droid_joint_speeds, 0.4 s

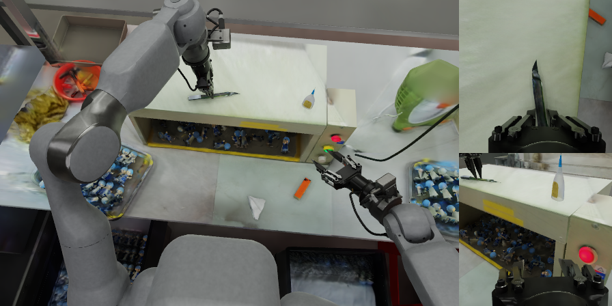R joints -29 -29 -20 123 91 0 -24, 440 -290 230, 70 54 -46, 61 -79 1, 54. L joints 105 85 -62 -57 -80 28 79, 582 42 291, 2 -17 -98, -99 -11 0, 16. Camera 51 -46 1124, 39 2 -92, 9 -100 1

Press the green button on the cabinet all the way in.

[-0.03, -0.02, -0.11, 0.14, 0.03, 0.03, 0.33, 0.38, 0.00, 0.00, 0.00, 0.00, 0.00, 0.00, 0.00, 1.00]
